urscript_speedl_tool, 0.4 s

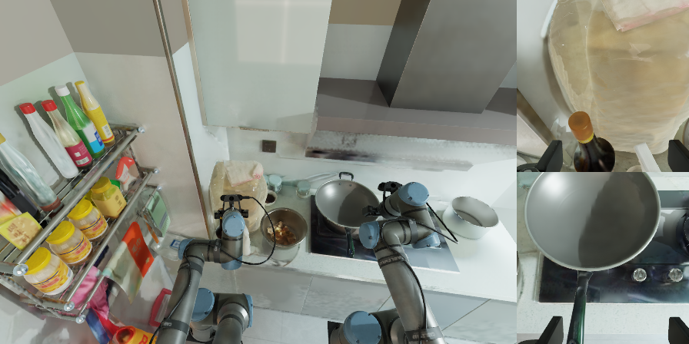R 495 842 654, 8 90 43, 99 -2 -14, 88. L -125 905 733, -13 65 75, 99 7 10, 88. Camera 1255, 0 67 74, 100 0 0

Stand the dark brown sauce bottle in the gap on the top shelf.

speedl(in_tool([0.000, 0.000, 0.000, 0.00, 0.00, 0.00]), a=5) # right
rq_move(0) # right
speedl(in_tool([-0.090, -0.020, 0.068, 0.29, 0.47, -0.25]), a=5) # left
rq_move(0) # left
